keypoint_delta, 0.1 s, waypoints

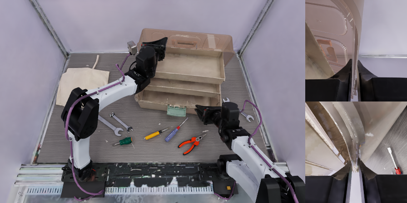R 212 757 392, -25 56 79, -7 80 -60, 15. L 43 541 618, 18 -1 98, -1 -100 -1, 9. Camera 864, -1 87 49, 100 1 0

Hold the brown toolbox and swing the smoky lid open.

R501500501499512491501489509 L499496503499505501499496501
